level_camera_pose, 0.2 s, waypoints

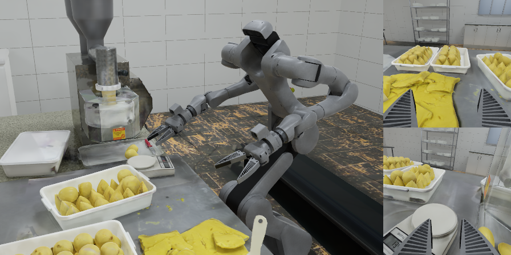R -184 741 1843, -69 38 -62, -69 -10 71, 54. L 131 653 1313, -79 35 -50, -54 -1 84, 119. Base. Camera 865, 0 34 94, 100 0 0
R454685711431538438431490571054 L533663578421535450446499584119 B500500500

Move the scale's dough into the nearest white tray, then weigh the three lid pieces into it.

R453691724431537438431490571053
